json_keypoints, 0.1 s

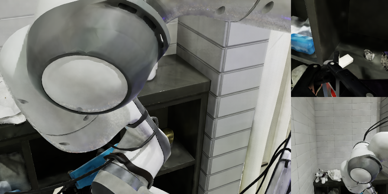R 555 -35 -188, 92 -21 -34, -22 -97 0, 71. Camera 71 422 441, 44 -74 -51, -86 -51 0
{"arm": {"points": [444.6, -9.4, -147.1, 564.9, 9.4, -187.6, 544.5, -79.1, -187.5]}}

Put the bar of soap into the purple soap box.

{"arm": {"points": [447.6, -17.4, -178.1, 565.5, 12.0, -219.2, 553.0, -77.8, -219.4]}}
